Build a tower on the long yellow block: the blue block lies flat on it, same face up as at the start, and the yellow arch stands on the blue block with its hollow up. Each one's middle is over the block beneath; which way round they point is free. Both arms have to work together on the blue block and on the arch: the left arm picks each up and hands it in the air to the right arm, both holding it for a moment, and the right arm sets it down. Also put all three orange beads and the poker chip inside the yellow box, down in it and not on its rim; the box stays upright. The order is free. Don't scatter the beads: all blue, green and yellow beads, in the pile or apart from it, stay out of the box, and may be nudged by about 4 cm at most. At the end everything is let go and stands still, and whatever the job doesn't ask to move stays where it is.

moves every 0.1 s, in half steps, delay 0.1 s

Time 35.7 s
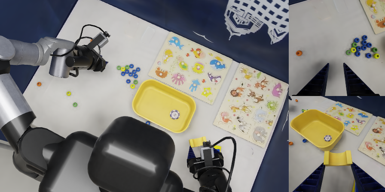C576 R549821284486562577599500517060e558750170 L458832374541585532569494428035e395718331

R531514482499512498490 L475514544502490504500e497524499
R531516482500510500490 L480512544501488502500
R541520478500512500490 L474516555500488504500
R547526473497512499490 L466518563501488506500
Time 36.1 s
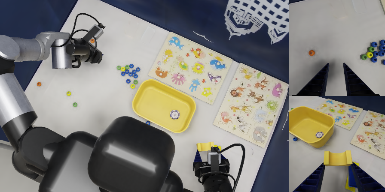C576 R556824280493562578600500508060e556748167 L452836384535587535575496435035e398721332

R531518482499508498490 L474510546502492504500e505522502
R526516484499506498490 L479508537501492502500e495528498
R522518486500508500490 L483510536500492500500
R520518487500506500490 L487508536501494502500
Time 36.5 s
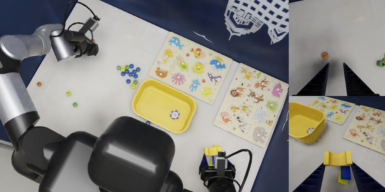C576 R563828276499563578600500502060e555747167 L446839392530588537579498439035e400725334

R515514489500504500490 L491506528
R513512490 L493502523500496500500e488528492
R510510493500502500490 L494502520e485528491
R508508494500504500490e493506499 L496500517
